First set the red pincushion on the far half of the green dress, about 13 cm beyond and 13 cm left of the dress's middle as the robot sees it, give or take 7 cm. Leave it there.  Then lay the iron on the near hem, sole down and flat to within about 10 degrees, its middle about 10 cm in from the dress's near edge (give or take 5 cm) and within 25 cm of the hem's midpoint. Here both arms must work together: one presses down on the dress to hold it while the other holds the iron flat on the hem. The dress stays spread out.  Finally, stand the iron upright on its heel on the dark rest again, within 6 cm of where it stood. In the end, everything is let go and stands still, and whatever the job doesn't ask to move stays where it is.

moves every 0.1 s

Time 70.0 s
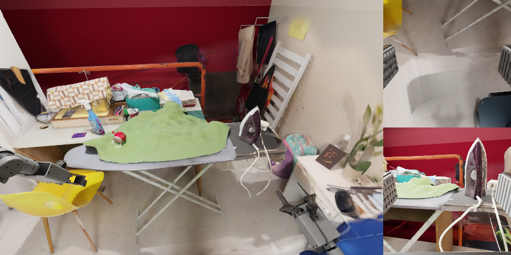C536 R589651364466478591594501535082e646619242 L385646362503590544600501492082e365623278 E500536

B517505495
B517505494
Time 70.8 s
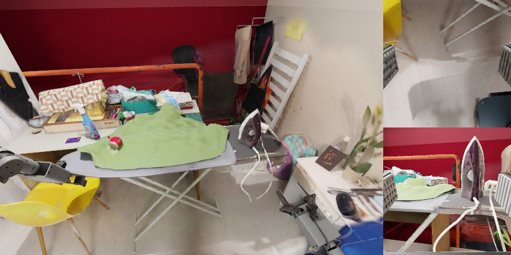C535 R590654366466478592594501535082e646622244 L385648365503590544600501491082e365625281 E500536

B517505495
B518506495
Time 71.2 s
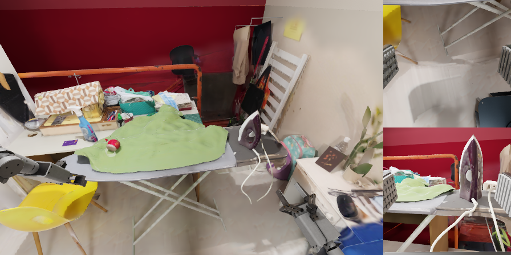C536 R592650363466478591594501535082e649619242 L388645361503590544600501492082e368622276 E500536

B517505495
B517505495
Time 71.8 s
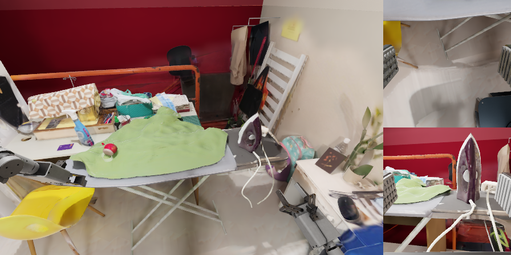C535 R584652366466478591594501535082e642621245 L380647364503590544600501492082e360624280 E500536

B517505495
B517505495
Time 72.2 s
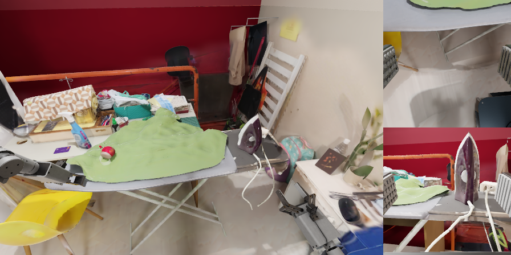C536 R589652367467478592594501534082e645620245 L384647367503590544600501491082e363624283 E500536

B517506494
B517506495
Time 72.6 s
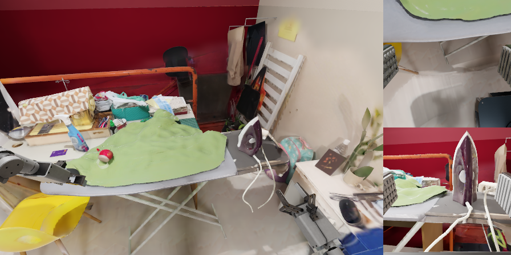C535 R592650367467478592594501534082e648618245 L387644367503590544600501491082e366622283 E500536

B517505495
B517505494
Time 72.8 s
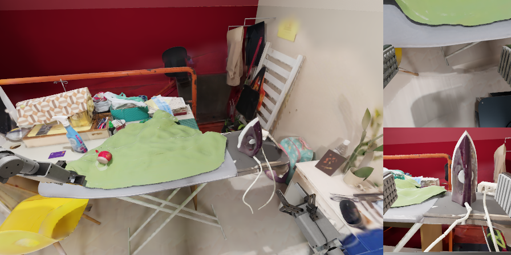C535 R589652364467478592594501534082e645620242 L385646365503590544600501491082e364623281 E500536

B517506494
B517506495
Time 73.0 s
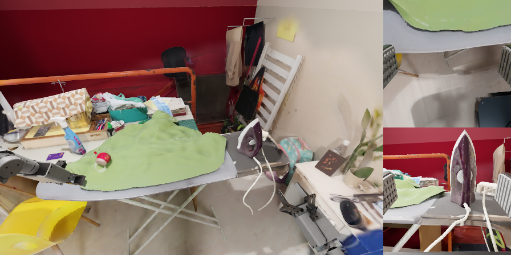C535 R590650365466478591593501536082e647619244 L385645363503590544600501492082e365622278 E500536

B517506495
B517505495
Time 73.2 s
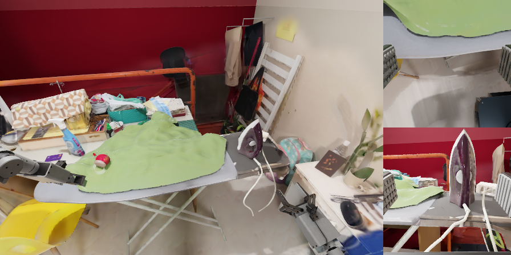C535 R588650366466478591594501535082e644618245 L383644365503590544600501492082e363622281 E500536

B517505495
B517505494
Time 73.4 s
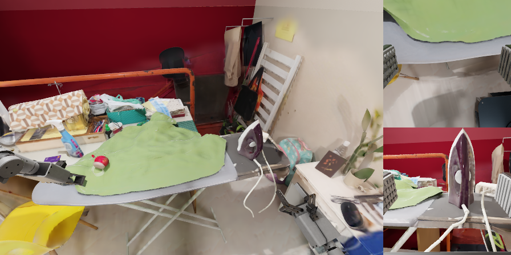C535 R591653363468478592594501533082e645621240 L387647366504590544599501489082e364625282 E500536

B517506494
B517506495
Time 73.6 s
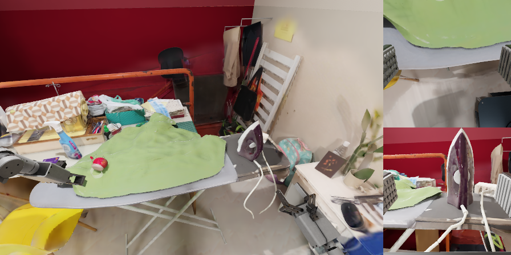C535 R590649368466478592594501535082e647618247 L386644367503590544600501492082e365621283 E500536

B517506495
B517505495
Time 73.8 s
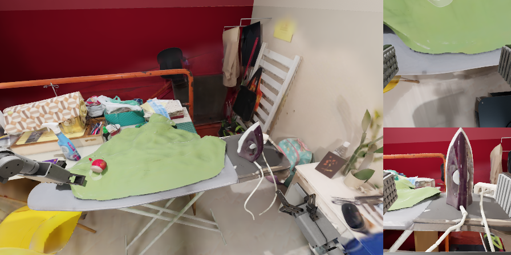C535 R591649366467478592594501535082e648617245 L387643366503590544600501491082e366621281 E500536

B517505495
B518505494
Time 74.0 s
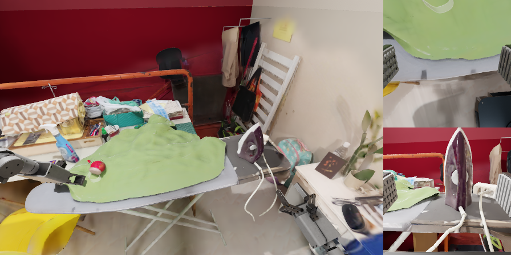C535 R590657363466478592594501535082e646625241 L386651362503590544600501491082e365628278 E500536

B517505494
B517506495
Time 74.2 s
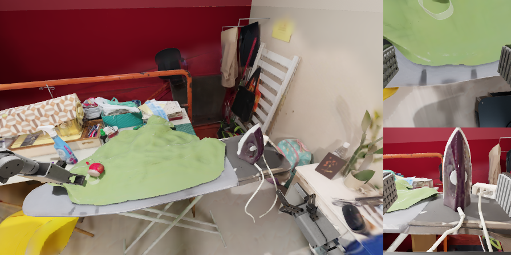C536 R590654366465478591593501536082e648622245 L386649362503590544600501493082e366626278 E500536

B517506495
B517506495
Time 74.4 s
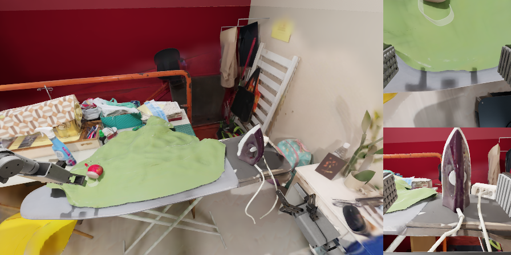C536 R590654366465478591593501536082e648622245 L386649362503590544600501493082e366626278 E500536

B517506495
B517505495
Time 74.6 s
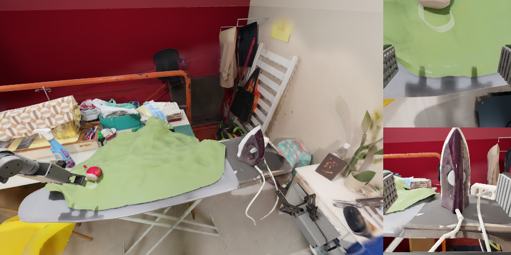C535 R594652360467478592594501534082e650620238 L389646361503590544600501491082e368624277 E500536

B517505494
B517505494
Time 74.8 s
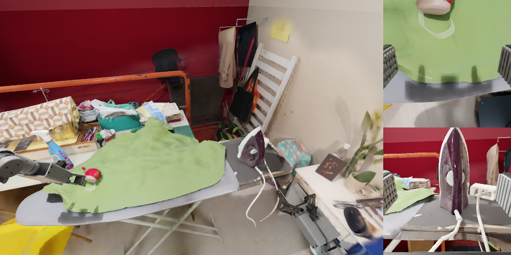C536 R587650365466478592594501535082e643619244 L383645364503590544600501491082e362622280 E500536

B517505495
B517506495
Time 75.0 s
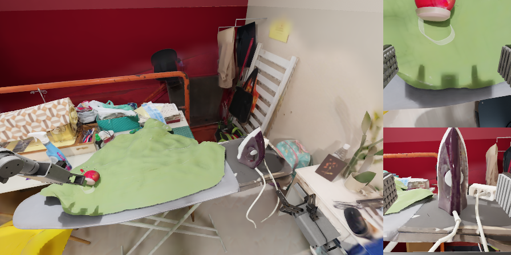C535 R590651370466478591594501535082e647619249 L385646368503590544600501492082e365623284 E500536

B517506495
B517506494
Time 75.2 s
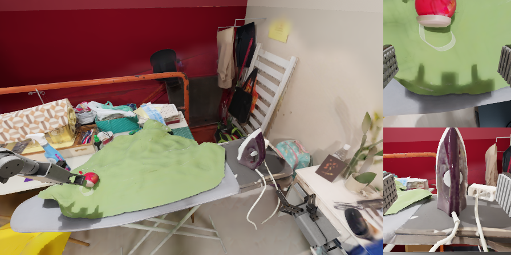C535 R593651364466478591594501535082e650620243 L389646362503590544600501492082e369623278 E500536

B513504496
B508503498
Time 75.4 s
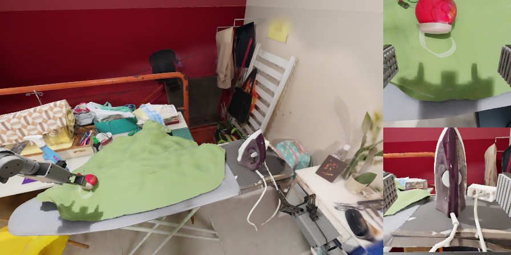C535 R590653367466478591593501536082e647622246 L385648365503590544600501492082e366625280 E500536

hold
hold
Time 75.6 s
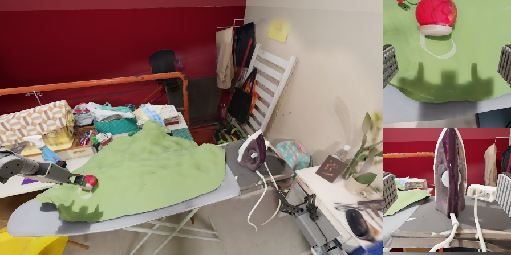C535 R591650364467478592594501534082e647618243 L386645364503590544600501491082e366622280 E500536

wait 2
B505502499
B509504499
B513506500
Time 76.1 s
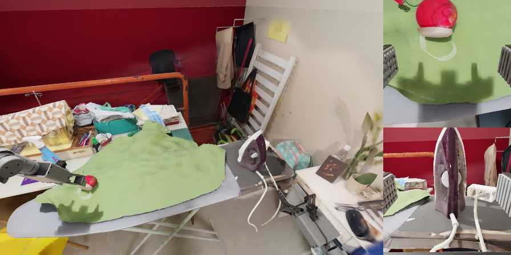C535 R591650365467478592594501534082e647618243 L386645365503590544600501491082e365622281 E500536

B515507500
B516508500
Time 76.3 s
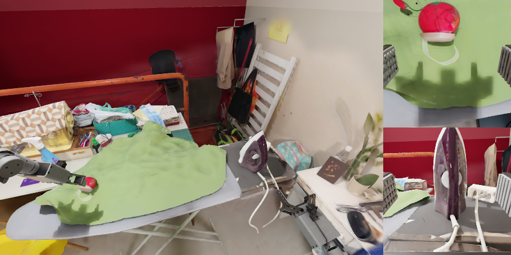C535 R590650367465478591593501536082e648618246 L385644363502590544600501493082e366622278 E500536

B516508500
B516508500
